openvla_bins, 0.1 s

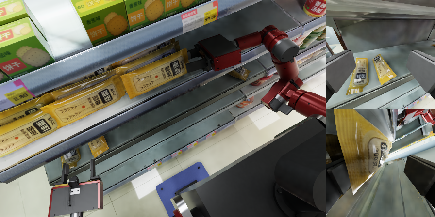R 77 -151 630, -95 31 1, 19 60 -78, 70. L -287 197 670, -16 -85 51, 99 -13 10, 78. Camera 1173, 0 -42 -91

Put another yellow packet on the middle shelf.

125 130 127 128 128 128 227 128 128 128 128 128 128 255
